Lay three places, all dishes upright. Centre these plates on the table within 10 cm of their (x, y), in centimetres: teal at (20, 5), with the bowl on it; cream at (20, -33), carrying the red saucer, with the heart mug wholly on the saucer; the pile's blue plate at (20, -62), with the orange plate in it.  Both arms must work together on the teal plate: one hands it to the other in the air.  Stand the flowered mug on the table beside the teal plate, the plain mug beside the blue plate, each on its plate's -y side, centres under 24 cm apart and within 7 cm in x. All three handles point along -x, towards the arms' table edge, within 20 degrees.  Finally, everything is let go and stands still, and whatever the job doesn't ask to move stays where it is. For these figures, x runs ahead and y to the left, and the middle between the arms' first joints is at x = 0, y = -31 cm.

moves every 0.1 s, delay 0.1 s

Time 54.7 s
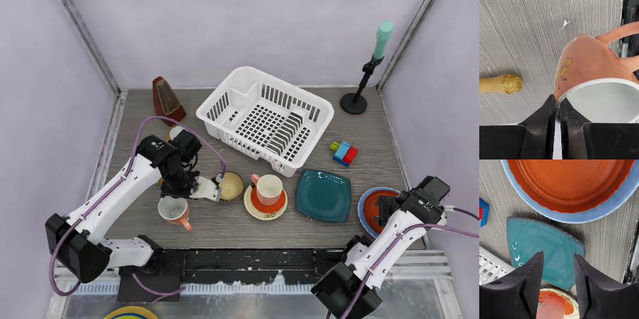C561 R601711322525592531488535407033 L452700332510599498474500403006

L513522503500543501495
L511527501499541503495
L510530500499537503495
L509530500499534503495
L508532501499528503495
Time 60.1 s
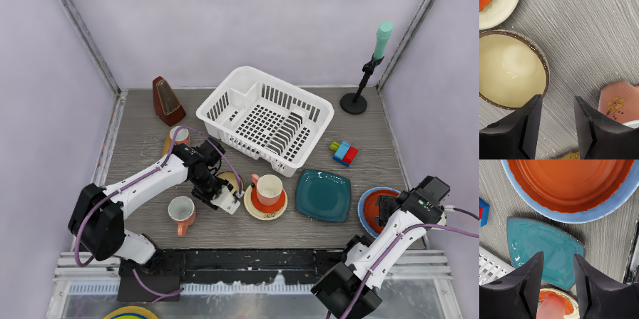C561 R601711322525592531488535407033 L477718338534593487440510421035

L508494506503500495500
L506495504502500497500
L503496503
L502496502
L501496502
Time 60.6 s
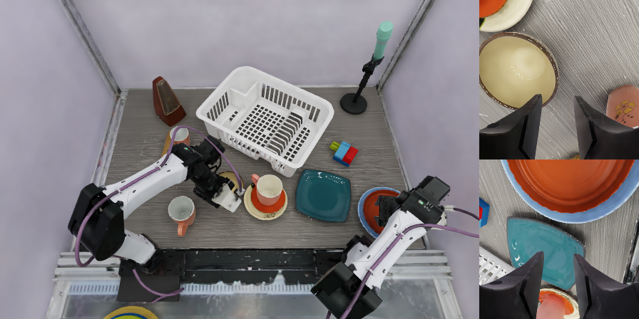C561 R601711322525592531488535407033 L479718339537592488441514421035

L501496501
L501497501
hold
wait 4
L505508505503499498500
L512516510506499495500
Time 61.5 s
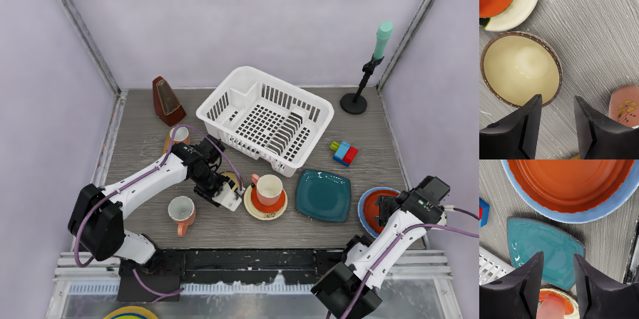C561 R601711322525592531488535407033 L479717340538592489441515421035

L512524509505500495500
L507531505503500498500
L504531503
L503533501499501501500
L501534499498501502500
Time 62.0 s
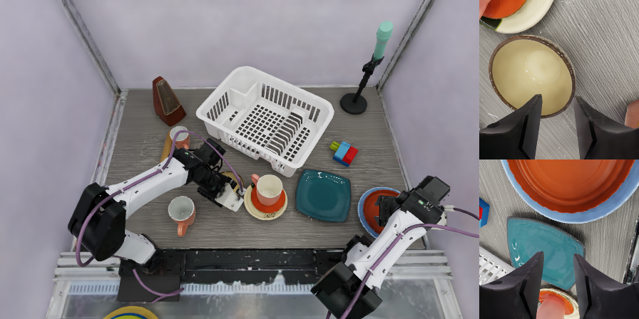C561 R601711322525592531488535407033 L482722343543590495443523421035

L499533497497501503500
L496526493496501504500
L493521490495501504500
L493519490495501505487
L493517490496501504487
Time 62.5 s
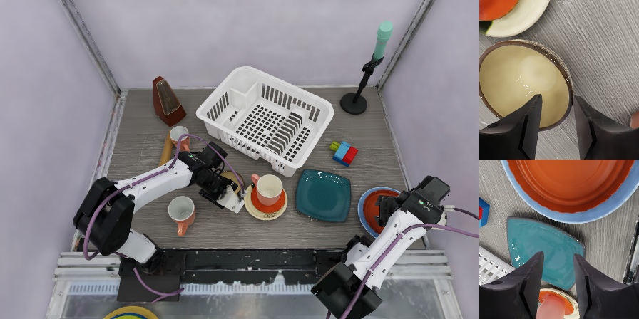C561 R601711322525592531488535407033 L482727343542590494443521420034

L494516490496501504490
L494516491496501504500
L494516491496501504500
L494516491496501504500
L495514492497501503478
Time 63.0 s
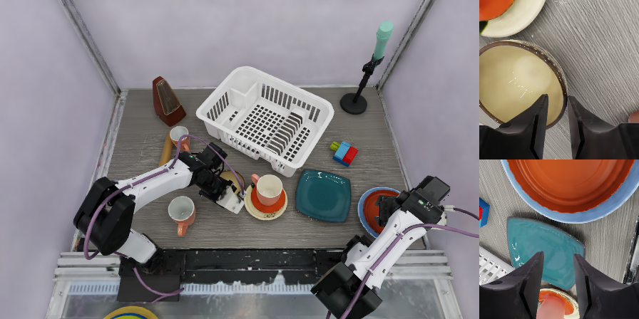C561 R601711322525592531488535407033 L482728343541591493443519420023

L497509496498501502478
L500503499500501501488
L500502499
L500502499
L500502499
L495495494497501503496
L491489489495501505496
L491478489495501504496
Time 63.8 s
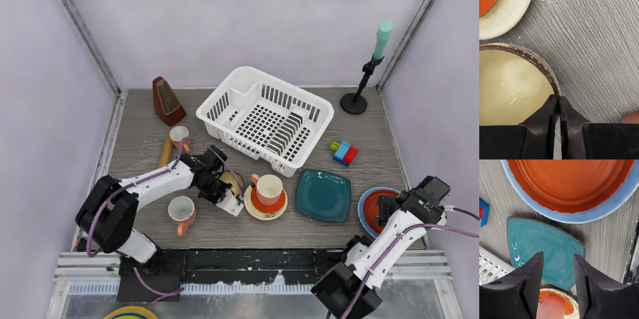C561 R601711322525592531488535407033 L480731341539591490442516420005

L493467491496501503496
L501467502501500499496
L509470511506500495496
L511476513508500494496
L509479512507500495496
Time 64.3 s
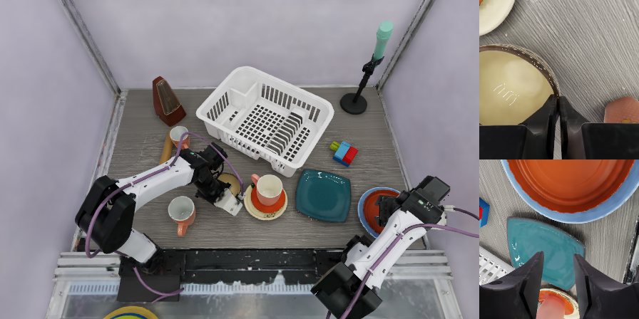C561 R601711322525592531488535407033 L478727338534593485442508419005

L509479512507500495496
L509479512507500495496
L509479512507500495496
L509479512507500495496
L507481511506500495496
L504487506504500497496
L501496502
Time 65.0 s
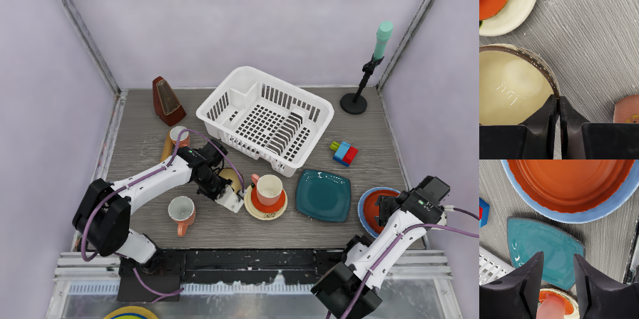C561 R601711322525592531488535407033 L480723340538592489442514420005

hold
L499503500
L499502500
L499502500
L499502500
L499502500
L499502500
L499502500
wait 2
L491497481497505502496
L482492462494510504496
L478488446495515504496
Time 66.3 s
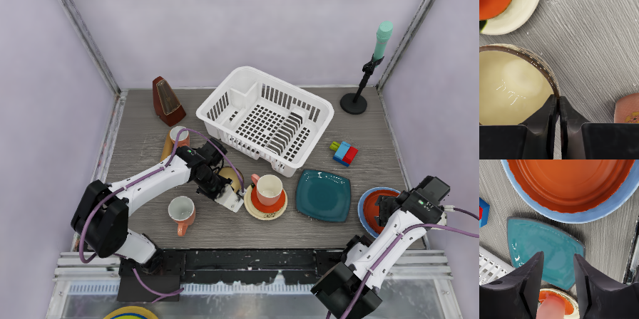C561 R601711322525592531488535407033 L480722340538592489441514420005

L478485435496518503496
L487494439499518501496
L494504448500516499496
L500518463501513498496
L503525475501510498496
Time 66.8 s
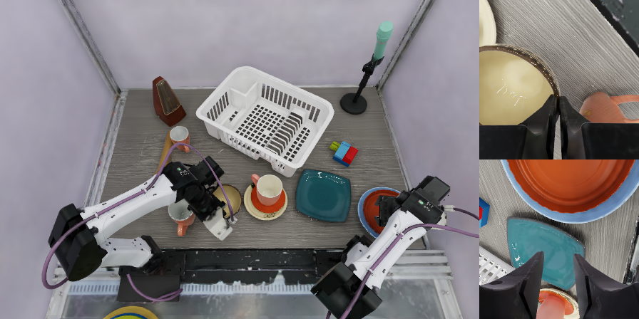C561 R601711322525592531488535407033 L476717321534592481426514434005

L505527487502506497496
L506525496502503496496
L505522500502501496496
L503520500501500497496
L501518499
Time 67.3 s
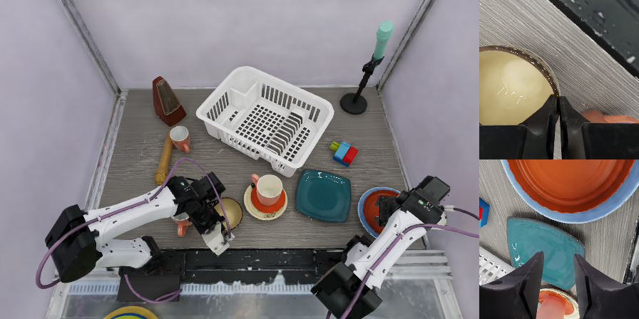C561 R601711322525592531488535407033 L476725316533592479422514440005

L499518497500500499496
L496515495498501501496
L494512494498501502496
L496509495
L496508495
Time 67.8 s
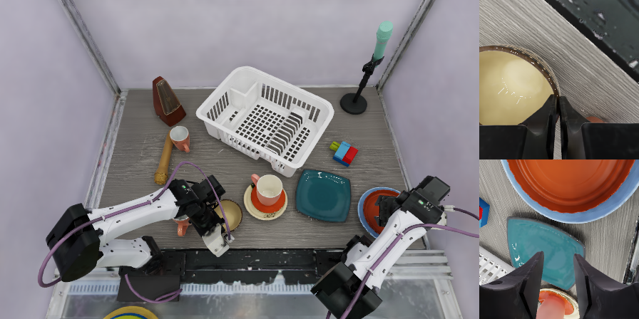C561 R601711322525592531488535407033 L476728316533592479422514440005

L496508495498500501526
L496508495498500501526
L496508495498500501522
L495508495
L495508494
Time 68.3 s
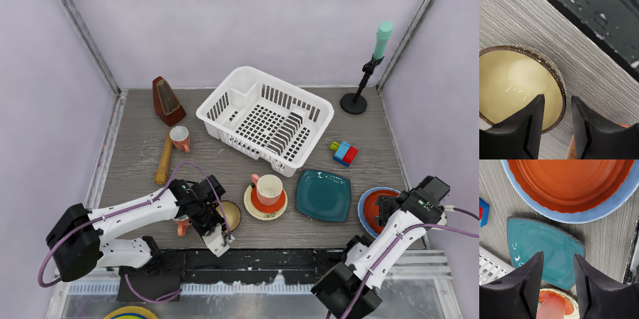C561 R601711322525592531488535407033 L476728316533592479422515440030

L495506495
L498503497
L500501498
hold
hold
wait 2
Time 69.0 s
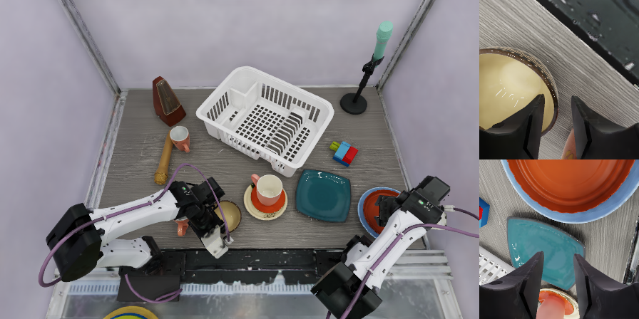C561 R601711322525592531488535407033 L475730315532592478421513439030

hold
L492490494497500504500
L484479489495500508500
L490462491495499508500
L499448495497499506500
L529447503499501504540
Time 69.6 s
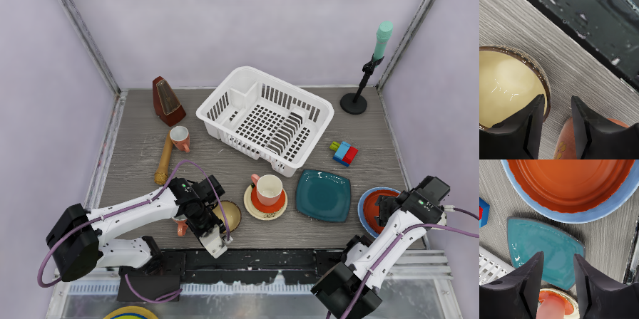C561 R601711322525592531488535407033 L473727313528593475421508439030

L550454507499502505540
L569473509498504508528
L578487511499504508500
L577500510500505508500
L575505510501506507500
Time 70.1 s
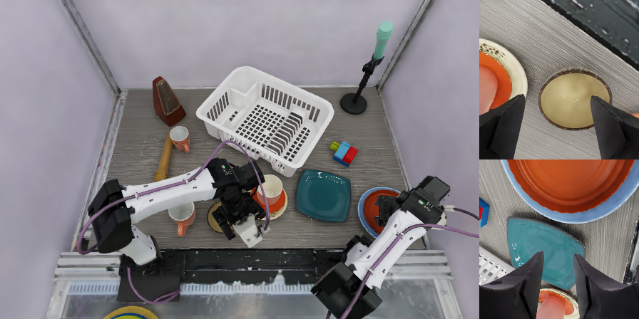C561 R601711322525592531488535407033 L500713316523593470415504447069

L572518511501506507500
L568529512502507507500
L553535511503505503500
L540535510504503500500
L516519506504501500500
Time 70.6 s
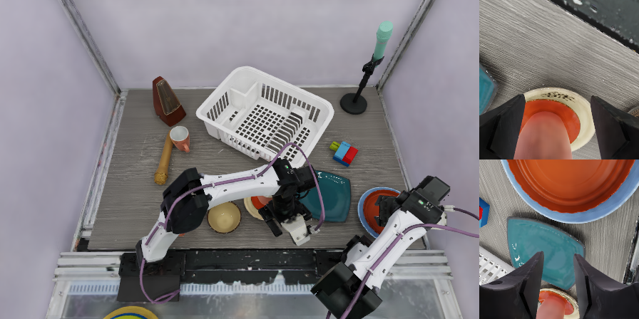C561 R601711322525592531488535407033 L528724319515593467411499454069

L507502505504500500500
L504493504504500499500
L503491504504500500500
L503491504504501499500
L503491504504501499500
L504492504504501499500
L504492504504500499500
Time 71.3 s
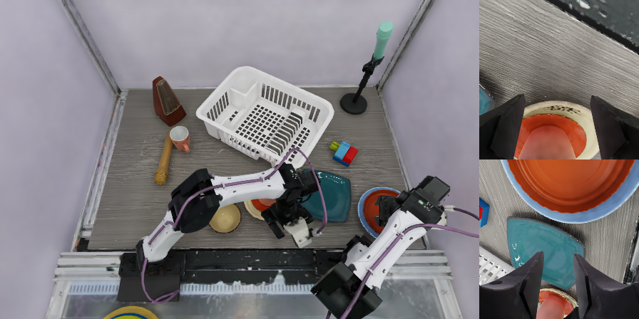C561 R601711322525592531488535407033 L530731319512593466411496455069

L503492504503500499500
L501494503
L499496502
L498497501
L498498500
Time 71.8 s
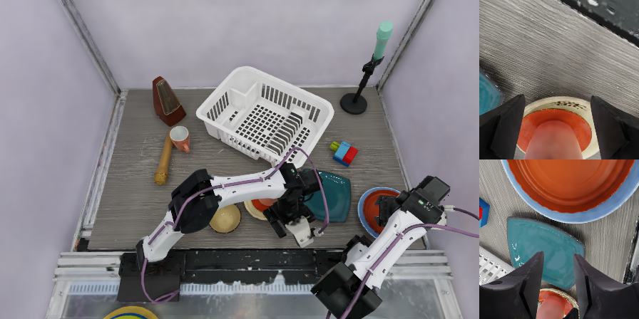C561 R601711322525592531488535407033 L531729320514594469410499456069

L498499499
hold
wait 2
L504506500501501497500
L509513500502502495500
L507520498502503495500
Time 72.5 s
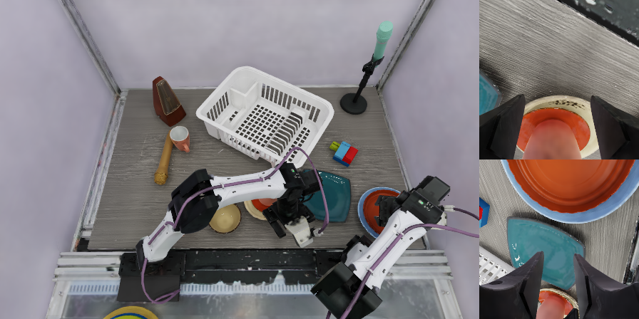C561 R601711322525592531488535407033 L531729320513594469410498456069

L504524496501504496500
L501523496501505497500
L500520497501505498500
L497517500500506499500
L494516501500507500500
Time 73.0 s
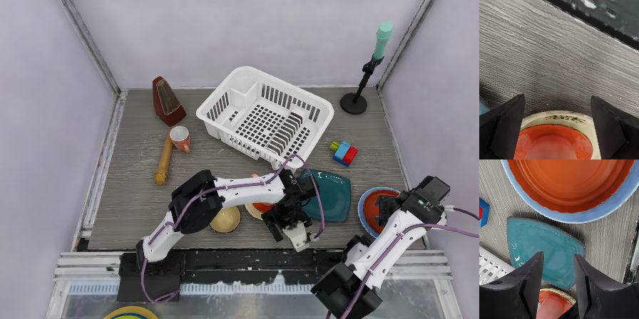C561 R601711322525592531488535407033 L530736319513594469409499458069

L491514506499506501500
L489515510499505501500
L492515514499499501500
L494516520499492500500
L495516525499485500500
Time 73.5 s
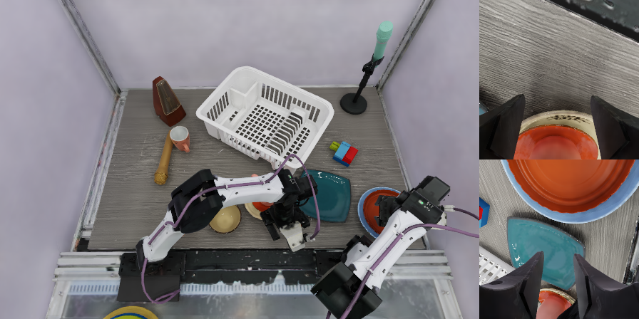C561 R601711322525592531488535407033 L529737321512594469407500463069

L494516526499479501500
L493515528499476501500
L491514529499474501500
L489514532499474501500
L484513535500474502500
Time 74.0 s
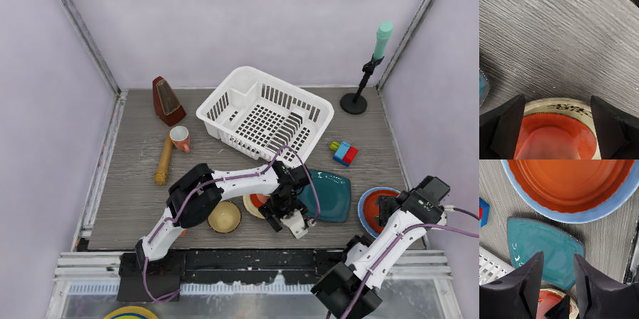C561 R601711322525592531488535407033 L529738328520594471417501445070

L479512531500481503500
L475511526500488504500
L478509517500493504500
L482507510500495504500
L493504498500495504500
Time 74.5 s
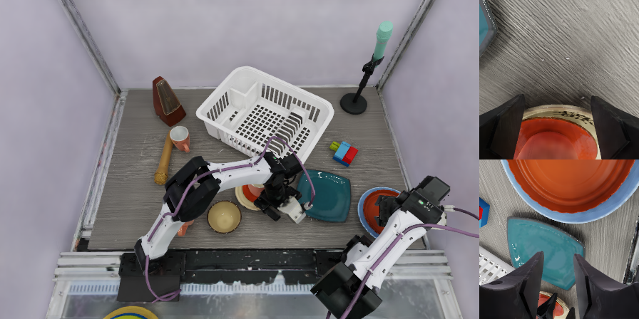C561 R601711322525592531488535407033 L525740337524594474427500432070

L500501488499494505500
L501501489500496504500
L501501493500498502500
L501501497
hold
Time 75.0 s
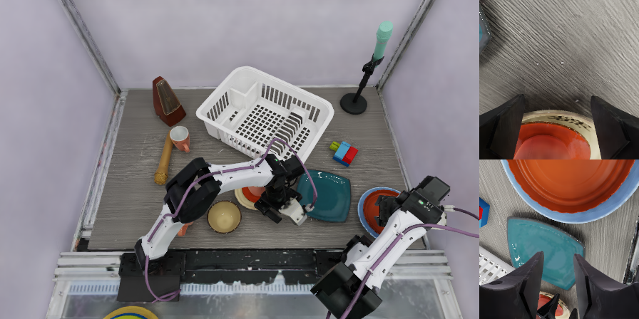C561 R601711322525592531488535407033 L525740335522594475428498430070

hold
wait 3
L501492498500498501500
L501482496501498502500
L519464504512500488500
L538448511523503472500
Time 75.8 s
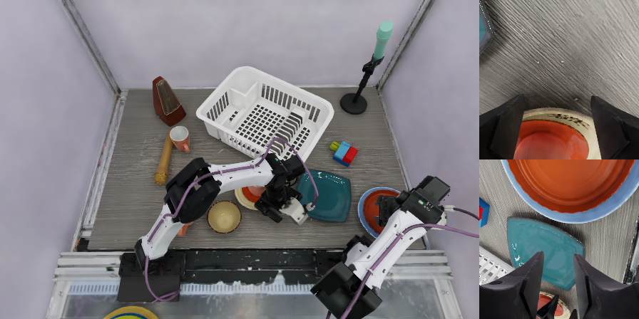C561 R601711322525592531488535407033 L525738335522595476430498429070

L542436510535506458460
L545427510544508448460
L535435507546507448469
L530444506546507450495
L525458506543504456500
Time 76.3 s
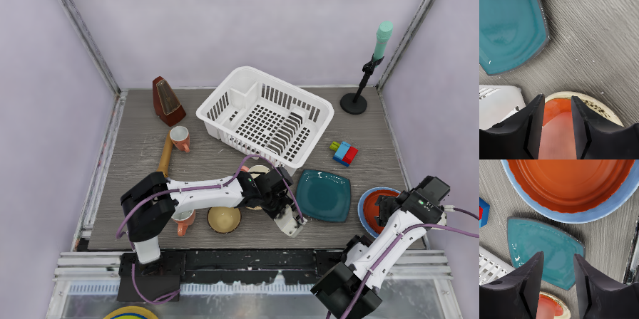C561 R601711322525592531488535407033 L531722333559581505435550443029

L522465506541502459500
L523474508537501463500
L521480509533500465500
L522495511527500473500
L519513509521500481500
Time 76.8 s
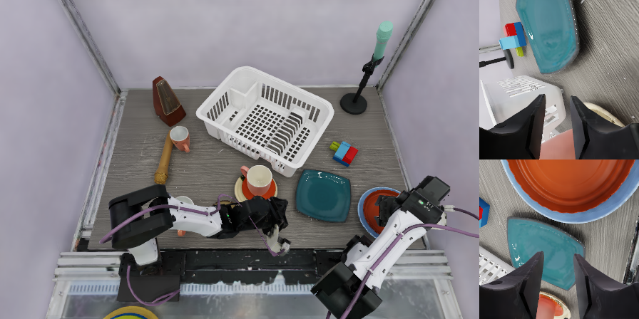C561 R601711322525592531488535407033 L533724331583551525456585472028

L517520506512501490500
L515522503506502496500
L510511501503501498500
L509503501502501498500
L508495502503501496500
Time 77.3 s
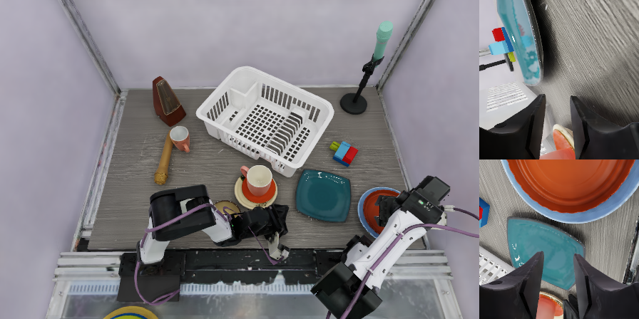C561 R601711322525592531488535407033 L535737332583548528457587478028

L508493501503501496500
L507494501503501496500
L507494501503501496500
L507494502503500496500
L507494502503500496500
L507494501503501496500
L505493501503501497500
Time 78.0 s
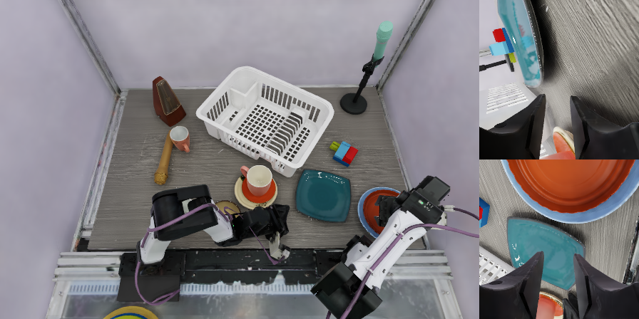C561 R601711322525592531488535407033 L536738332584547528458588479028

L504494500502501498500
L502496500
L501498499
hold
hold
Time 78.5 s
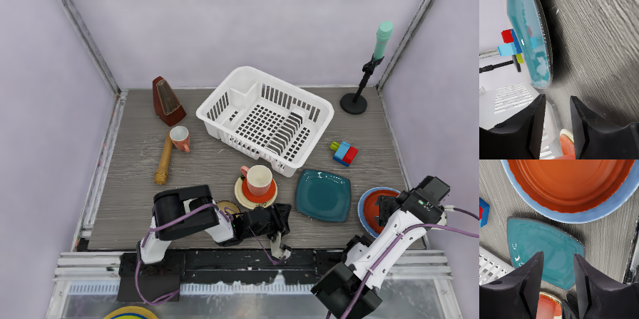C561 R601711322525592531488535407033 L538736332585544528460590481028

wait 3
L503506502499494502500
L506512504499488504500
L515513503499492504500
L518517502497498504500
L514518507497500505500
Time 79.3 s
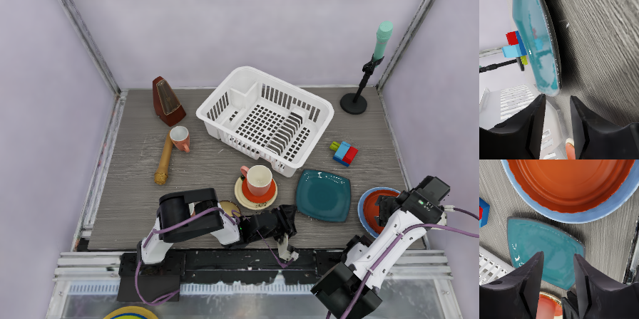C561 R601711322525592531488535407033 L543735332585543532461590482028

L513516510497500504500
L511514511497499503500
L509513512498498503500
L503511512498498502500
L500508510498498502500
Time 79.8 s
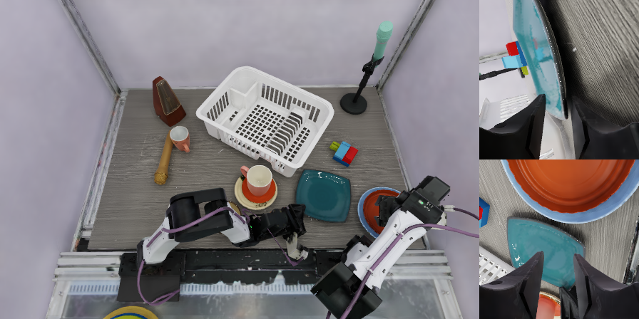C561 R601711322525592531488535407033 L550737333585543531461590482028

L496508509498498502500
L496507507498498502500
L496507507498498502490
L496507507498498502490
L496507507498498502493
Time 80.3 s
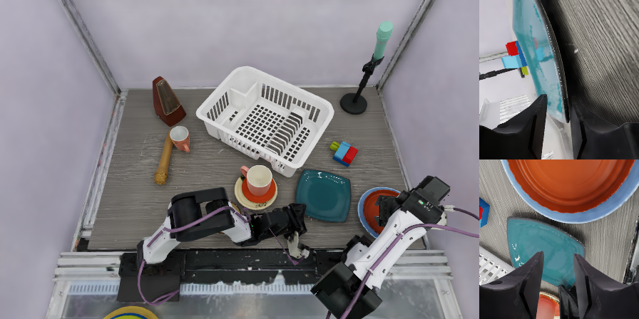C561 R601711322525592531488535407033 L550738334584543531461590481022

L497506507
L497505506
L498505504
L499504501498500501482
L499504499499500501482
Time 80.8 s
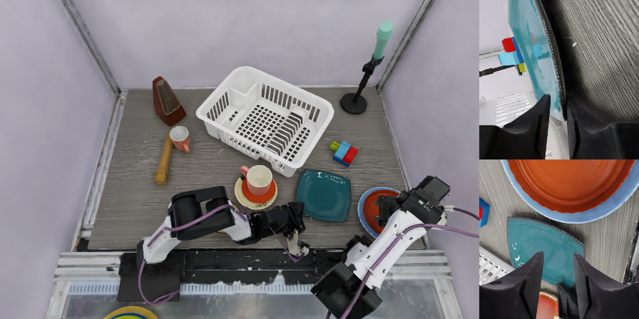C561 R601711322525592531488535407033 L550738335584544533460590480014

L500502499499500500491
L499502499
L499502499
L499502499
L500490500501500497496
L501479501503500494496
L501467501505500491496
L500456501506500489496
L500459500505500490496
L500463500504500492496
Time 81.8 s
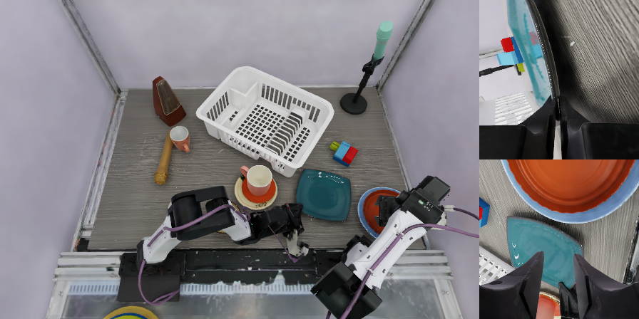C561 R601711322525592531488535407033 L549738335584544532460590480005

L503465501504500491496
L504465501505500491496
L504465501505500491496
L504465501505500491496
L504465501505500491496
L504465501505500491496
L505466501505500491496
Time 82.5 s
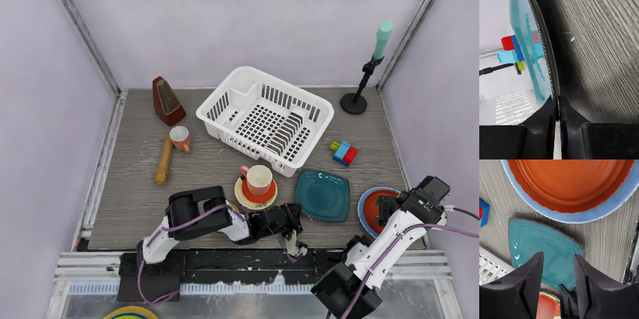C561 R601711322525592531488535407033 L548738335583545532460589480005

L508468502505500491496
L509470502505500491496
L509474503504500492496
L507479503504500493496
L506484503503500494496
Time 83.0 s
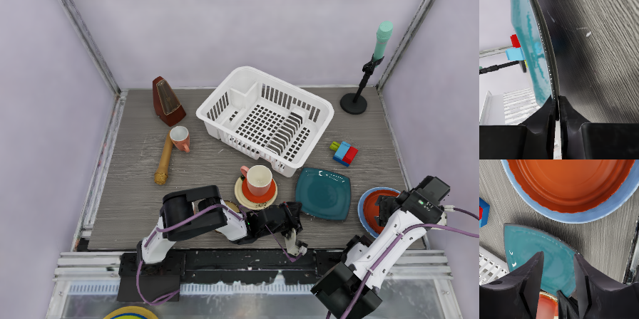C561 R601711322525592531488535407033 L548734335585542532462590480005

L505489502503500496496
L504493502502500497496
L503496502
L502498502
hold
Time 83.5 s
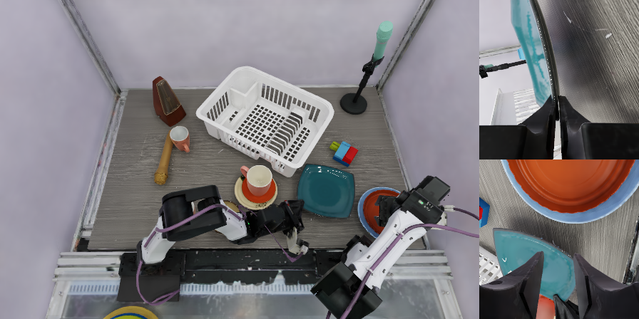C561 R601711322525592531488535407033 L549730335587537533467593483005

hold
hold
R482493507508490503508 L495501493500491500496
R463487515516480506508 L489501486500483500496
R445474525526468508506 L482501474500481500496
R432466530532459510500 L478501462498483500496
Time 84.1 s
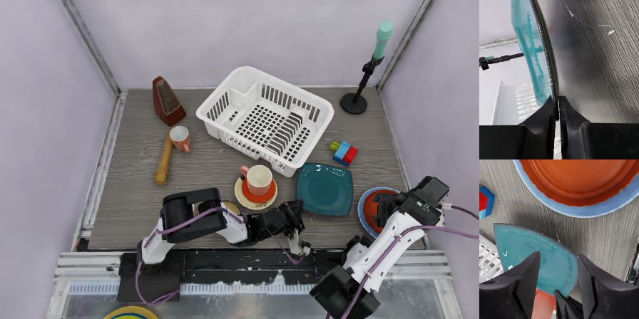C561 R597709324521589540495542410041 L548729334584536541468593483005

R428461532533457512500 L461499458497487500496
R429459532533457513500 L444497461497488501496
R429457531536457512500 L428499467498489504496
R431456530538458511500 L423500471499489505496
R429458525539457512500 L420504474500489507496
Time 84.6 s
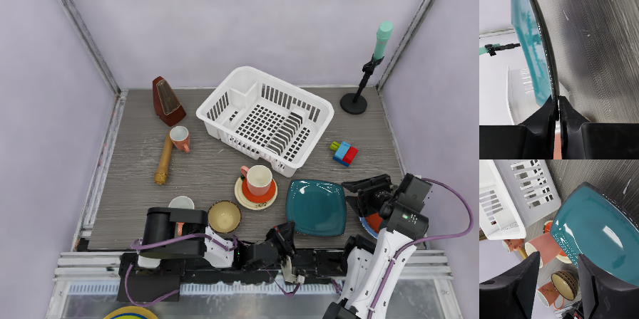C561 R572696335483566573530574440041 L536723315583533546473594481005

R429457522539456512500 L417509476501489510496
R430460518537457513500 L415514480502489513496
R431462515535458513500 L412516485504488515496
R444478514523471510500 L413516492507488517496
R458493514513483507500 L414515499510488518496
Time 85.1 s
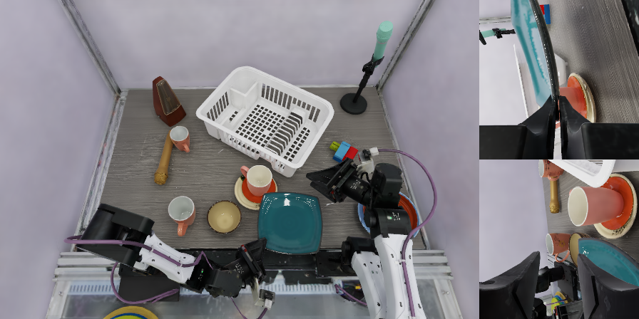C561 R545688340434533568538592492041 L514714300583530546478595478005

R476502505505492504500 L420513508512489519496
R490508499500496501500 L425512516514490519496
R498506498 L441510527515494521496
R500504499 L455507534516497522496
R500504499 L472499546516499520496
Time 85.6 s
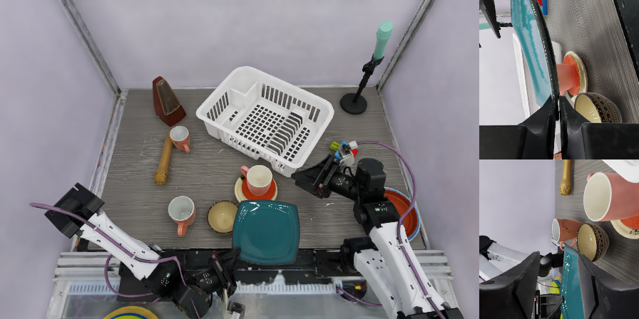C561 R537689341425529560535594499041 L496706294584532543478594473005

R500504499 L486495552515501518496
R500504499 L489497557513500518496
R500504499 L491502554511500518496
R500503499 L491509542508499518496
L493512532504498517496
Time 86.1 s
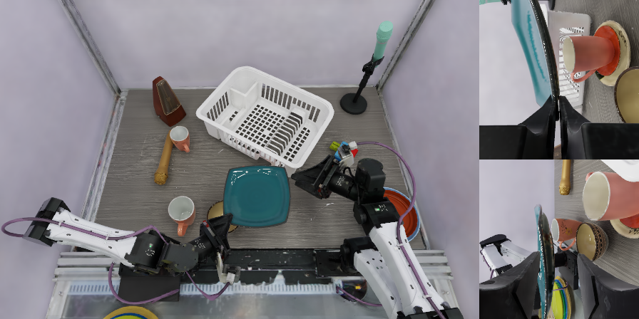C561 R537689341425529559535594498041 L492694315581527552483596475005

L494515518502498515496
L494515510500497512496
L495516504500498511496
L495517503500498511496
L495517503500498511496
